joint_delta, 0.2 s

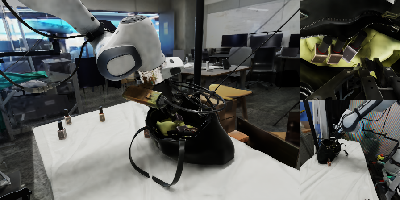R joints -4 20 3 -118 22 162 -35, 688 -19 141, 42 11 -90, -22 97 1, 17. Camera 317 -473 397, 51 80 -32, 83 -55 -4

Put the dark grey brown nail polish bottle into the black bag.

R497523506518507521491483
